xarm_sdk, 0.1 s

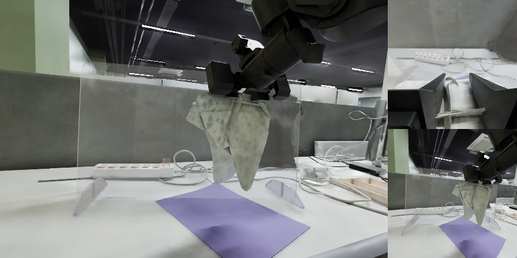R 335 59 307, 90 0 -43, -1 -100 0, 34. Camera -55 315 270, 92 -39 -8, -38 -92 5
arm.set_servo_cartesian([335.0, 58.9, 307.1, -179.9, -64.4, -0.4])
arm.set_gripper_position(335)

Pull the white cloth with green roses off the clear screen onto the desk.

arm.set_servo_cartesian([335.8, 57.8, 237.7, -179.2, -59.7, -2.6])
arm.set_gripper_position(0)
